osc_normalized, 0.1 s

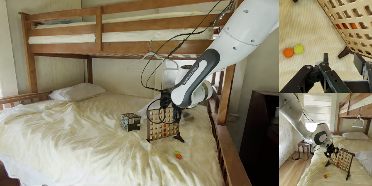R 581 -95 277, 28 -28 -92, 57 -72 39, 48. Camera 164 592 594, 71 -67 -20, -68 -73 4

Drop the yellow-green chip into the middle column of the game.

[-0.024, 0.010, -0.056, -0.057, 0.057, 0.086, -0.10]
